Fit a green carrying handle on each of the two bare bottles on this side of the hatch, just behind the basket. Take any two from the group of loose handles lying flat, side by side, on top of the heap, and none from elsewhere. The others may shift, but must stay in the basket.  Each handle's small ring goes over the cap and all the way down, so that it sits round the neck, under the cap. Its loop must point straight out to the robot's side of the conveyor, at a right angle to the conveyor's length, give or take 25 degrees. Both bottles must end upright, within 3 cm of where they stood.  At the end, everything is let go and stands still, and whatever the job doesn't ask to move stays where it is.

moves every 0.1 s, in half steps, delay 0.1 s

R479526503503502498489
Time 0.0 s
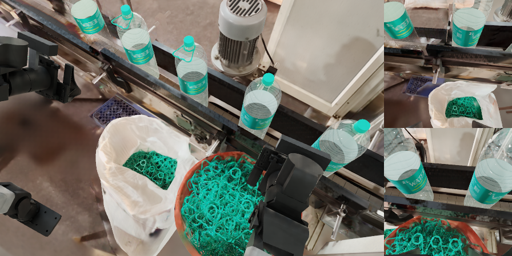C563 R552654296534565567589500455074 L413654362533565568589502455073

R459554506505506497489
R434592507507512496500
R423618508507516496506
R432616510510522494500
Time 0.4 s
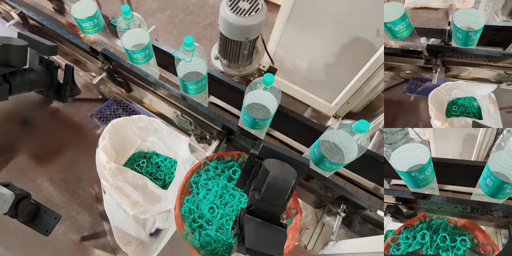C563 R541665297535564569590499456063 L413654362533565568589502455073

R445602514516526492500
R461574516521526492500
R471556517523526491500
R481540516519522493500
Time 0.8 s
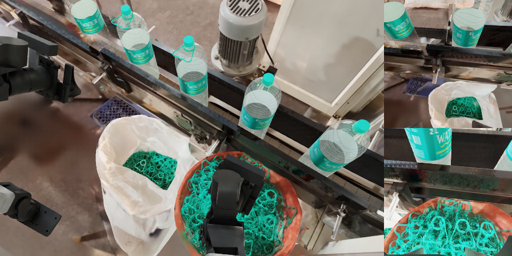C563 R531680297540561569588497452063 L413654362533565568589502455073

R488538512514520496500
R499532503508516498500
R505526497503512498500
R508520493499508498500
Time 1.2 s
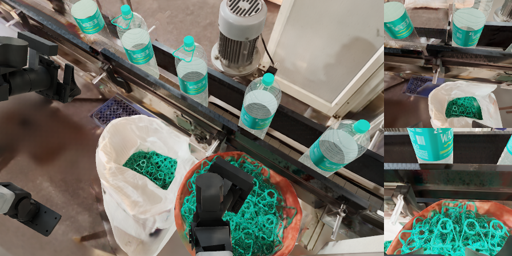C563 R528683300545554571584500446063 L413654362533565568589502455073

R505522492496506498500
R503524489495504499500
R503526489495504499500
R502524487493502500500
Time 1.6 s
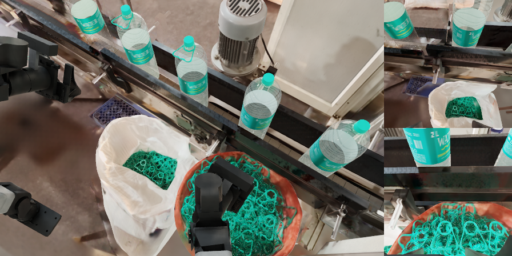C563 R528683301547553571583501444063 L413654362533565568589502455073

R502518492495502499500
R500508496
R501504497
hold
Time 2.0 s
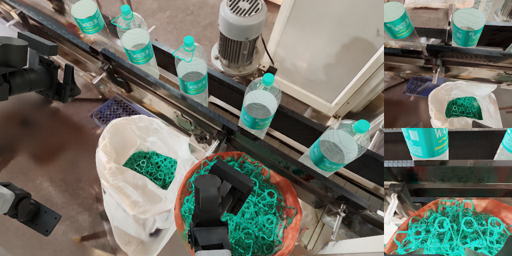C563 R529685299548554569582499443063 L413654362533565568589502455073

hold
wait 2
R506504515
R513510530
R517518544501500502500
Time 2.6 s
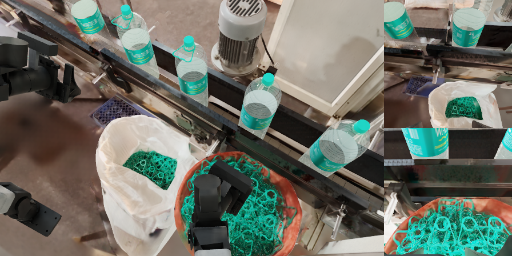C563 R529687300548555568582498443063 L413654362533565568589502455073

R519514551
R513506553509496504500
R508498553513494502500
R502486546513494502500
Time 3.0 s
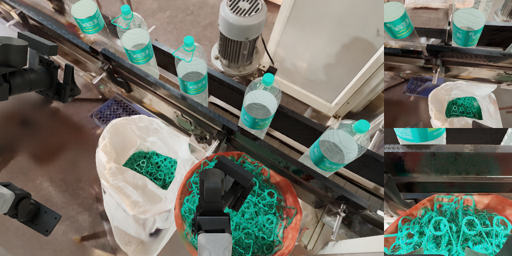C563 R532694303550558565581497441063 L413654362533565568589502455073

R499490538513494502500
R500494531510494501500
R499498526508494502500
R499504517505494501500
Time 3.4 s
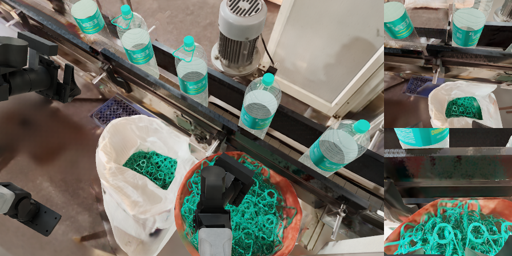C563 R532695307549555567581499441063 L413654362533565568589502455073

R500510512
R498514508
R500512507
R498512504498496501500
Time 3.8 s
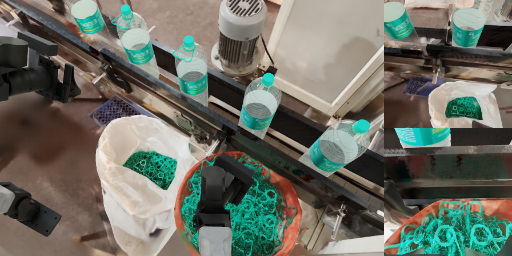C563 R532696308549554569581500442063 L413654362533565568589502455073

R496516500495496503500
R495516499495496503500
R495514499495496503500
R496514498495496503500
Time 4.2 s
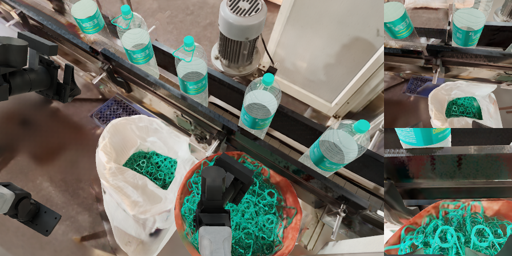C563 R532697308549554569581500442063 L413654362533565568589502455073

R496514498495496503500
R496514498495496503500
R495514499495496503500
R496512498495496503500
R498512497495498503500
R498510497495498503500
R498510497
R498510497
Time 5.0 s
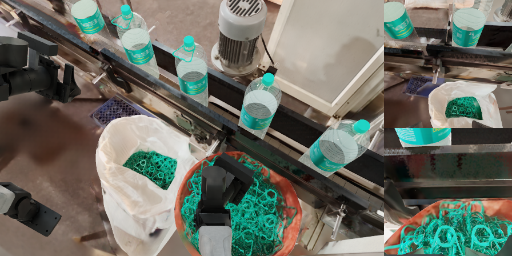C563 R532697308548554569581501442063 L413654362533565568589502455073

R498508497
R496508498
R496508498
R498508497
R498508497
R498508497
R496508498
R496508498496498500495
R498508497496498500495
R497508495496498500489
R496512493492498502489
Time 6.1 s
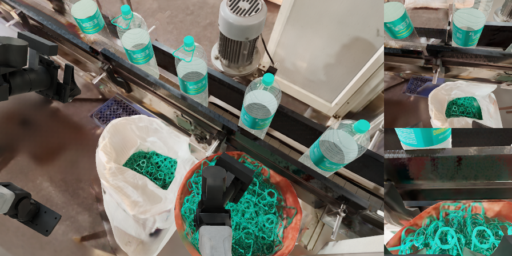C563 R532697309549553569582501442055 L413654362533565568589502455073

R495512491494498501495
R496514489492498502489
R497512490492498502495
R497512490492498502495
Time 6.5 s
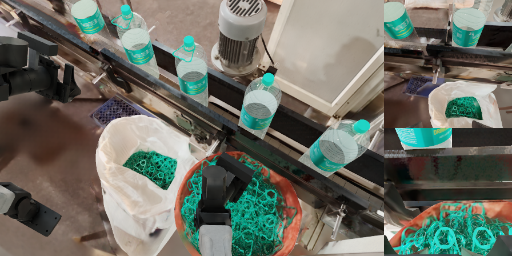C563 R532697309548553569582501442049 L413654362533565568589502455073

R497510490494498501489
R497510490494500501495
R497510490494500501495
R497510490496500500495
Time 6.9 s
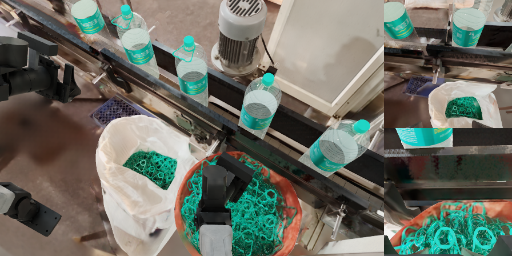C563 R532697309548554569582501443048 L413654362533565568589502455073

R497510490496500500505
R499510491
R499510491
R499508491
R499508491
R502508492
R500506493
R500506493
R500506493
R500506493
R500506493
R500506493
R501506495
R501506495
R501506495
R500506493
R501486495
R502468496
R503432501
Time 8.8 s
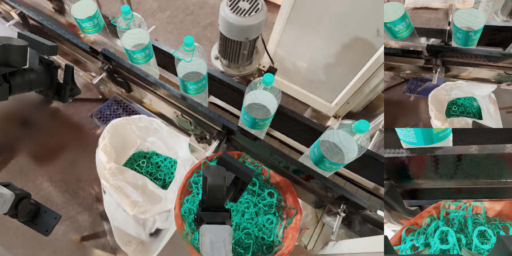C563 R532697308548555569582501442048 L413654362533565568589502455073

R504398511501498497500
R506360529510498494500
R508318556524498490500
R509286581538496486500
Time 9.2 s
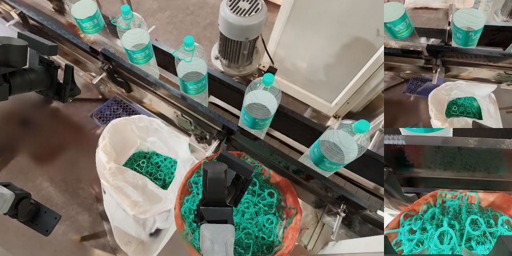C563 R531693303545566560583494444048 L413654362533565568589502455073

R510268594546496484500
R510266594548496483500
R510268592547496481500
R514272590544498481500
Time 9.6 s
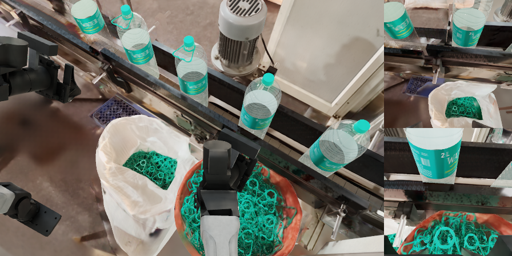C563 R530668311544562565585495447048 L413654362533565568589502455073

R517280588543500482500
R521288583540500481500
R526288575540500481500
R532298569540500481500
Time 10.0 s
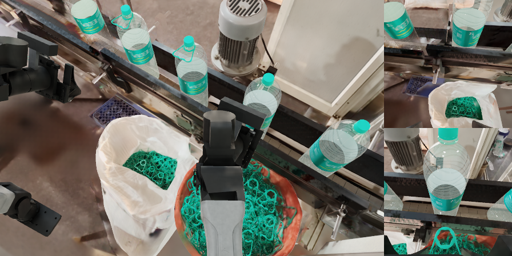C563 R531648320544558569587493450048 L413654362533565568589502455073

R535306563541502483500
R536326553539502484500
R539338549538502486500
R536356541537502487500
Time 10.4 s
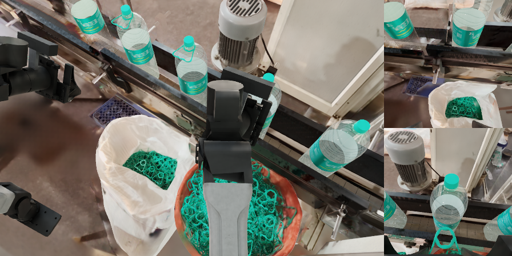C563 R533634325545554571587492452048 L413654362533565568589502455073

R532364539538502489500
R524382532536502490500
R520390530539502491500
R516398527539504491500
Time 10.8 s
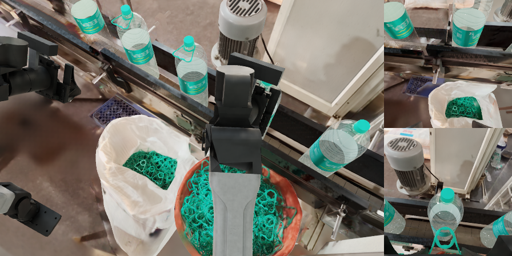C563 R535629327545555571587490452048 L413654362533565568589502455073

R517398529540504490500
R518394534543504490500
R519392535545504489500
R518396534543504490500
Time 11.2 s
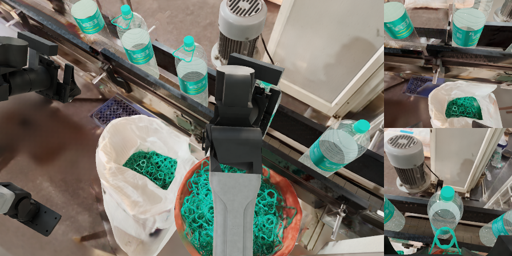C563 R535627327544555571588490453048 L413654362533565568589502455073

R515410533540504493500
R512428528534504494500
R507444524527504495500
R504456519522502498500
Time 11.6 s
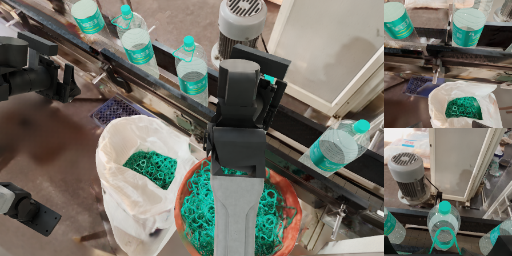C563 R537621329547547575587492451048 L413654362533565568589502455073

R501464513518502499500
R501470509514500501500
R500478504510500501500
R498486501505500501500
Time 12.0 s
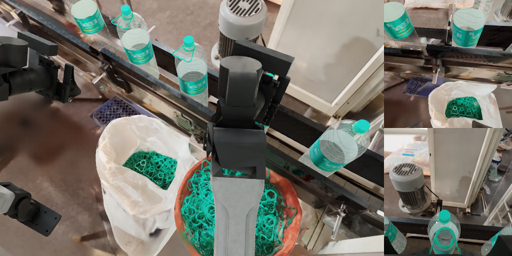C563 R537617331548541577586494450048 L413654362533565568589502455073

hold
R498506501
R498510501
R498510501
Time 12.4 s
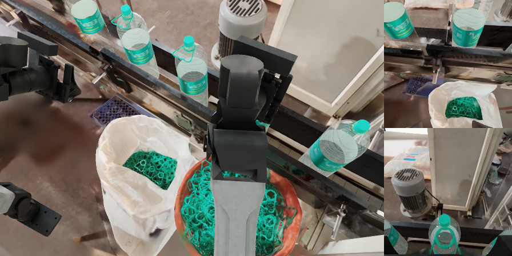C563 R537615331548539578586496449048 L413654362533565568589502455073

R498510501
R498510501
R498510501
R498510501
R498510501
R498510501
R511510522499500498500
R522512541
R521512543
R521510550502500496500
R516508546504498495500
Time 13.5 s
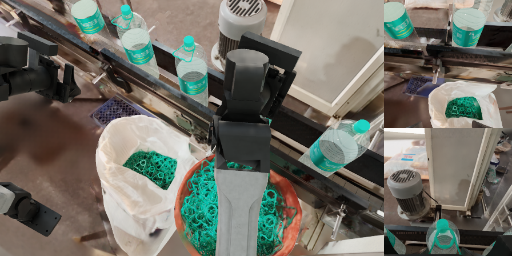C563 R541617335550540577585495447048 L413654362533565568589502455073

R515496545507496496500
R516494542507496496500
R515496537507496496500
R510500532505496497500
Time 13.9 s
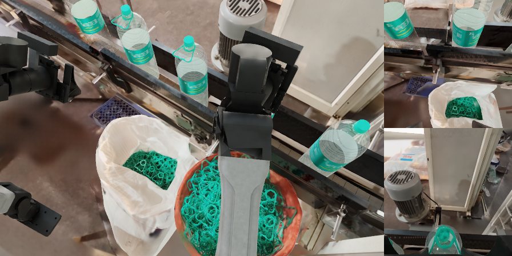C563 R543618339550539577585496447048 L413654362533565568589502455073

R506506526
R504512523
R504514519
R503522517
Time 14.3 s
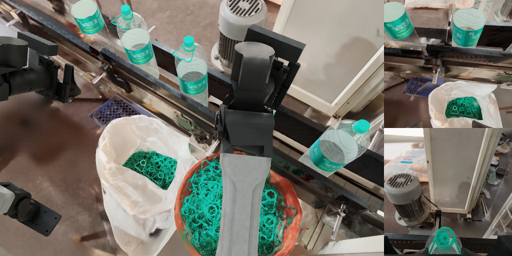C563 R544618341550537578585497447048 L413654362533565568589502455073

R503522512
R502514511
R502502508
R501496506
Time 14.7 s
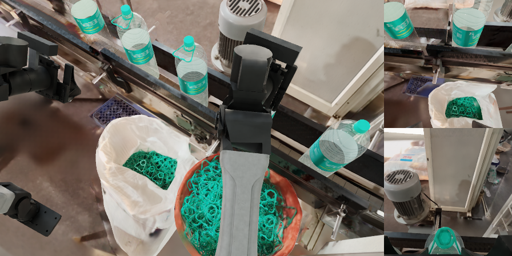C563 R544622342550539577585496447048 L413654362533565568589502455073

R500494504
R500496504
hold
hold
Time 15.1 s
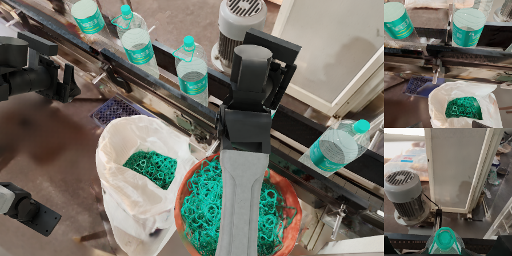C563 R544622343550538578585496448048 L413654362533565568589502455073

R501494497
R500492496
R501494497
R499496498
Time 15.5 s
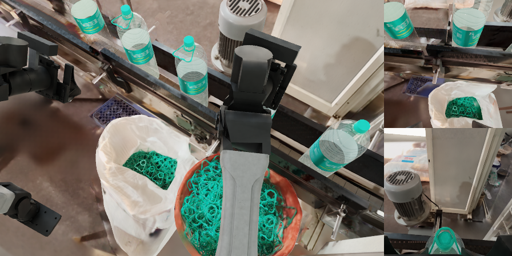C563 R544622343549537579586495448048 L413654362533565568589502455073

hold
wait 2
R500508500
R500512500
R500516500
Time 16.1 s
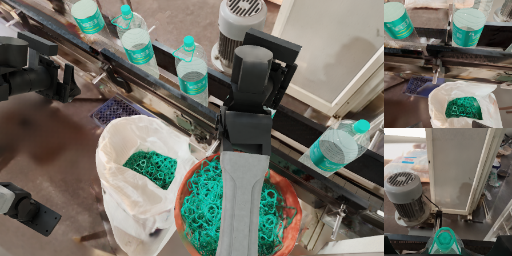C563 R544622343549537579586495449048 L413654362533565568589502455073

R501514502
R501508502
R501506502
hold
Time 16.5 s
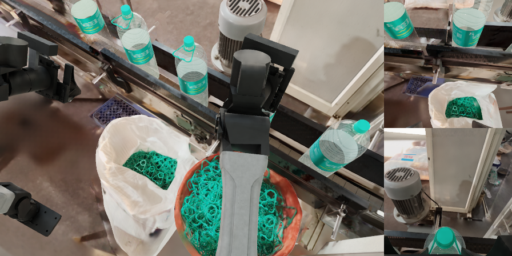C563 R544625343549538578586495449048 L413654362533565568589502455073

hold
R501492502
R501494502
R502496499
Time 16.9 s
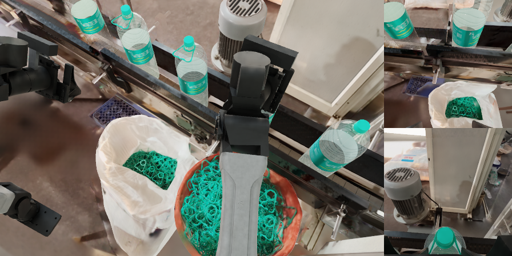C563 R544625343549537578586495449048 L413654362533565568589502455073

hold
hold
hold
hold
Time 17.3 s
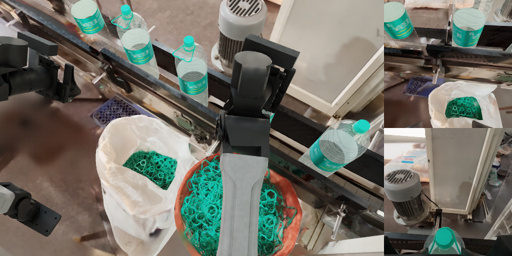C563 R544624343550537579585496448048 L413654362533565568589502455073

R498504501
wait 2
R498508501
R498512501
R499516503
R499514503
R501510502
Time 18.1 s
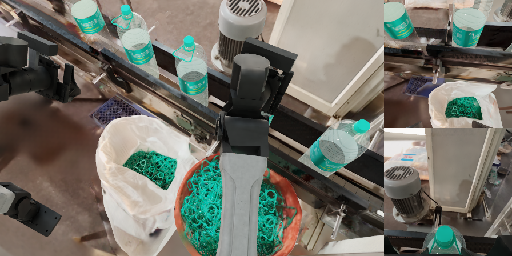C563 R544627343549538578586495448048 L413654362533565568589502455073

R501508502
R501506502
R502506503
R502506503
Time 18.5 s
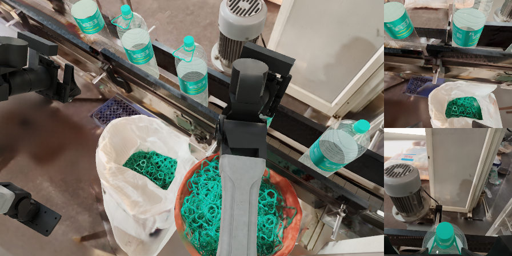C563 R544629343549538578586495449048 L413654362533565568589502455073

R502506503
R502506503
R502506503
R502506503
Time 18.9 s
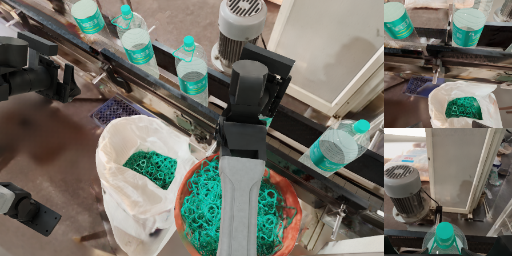C563 R544629343549537579586496448048 L413654362533565568589502455073

R502506503
R501506502
R501506502
R501504502
R501506502
R501504502
R501504502
R501504502
R501504502497500499521
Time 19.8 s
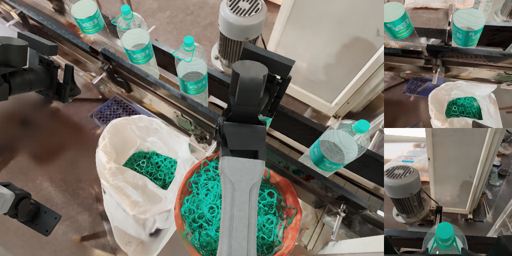C563 R544629343549536579586496448048 L413654362533565568589502455073

R501504502497500499521
R501504502497500499515
R499504503
hold
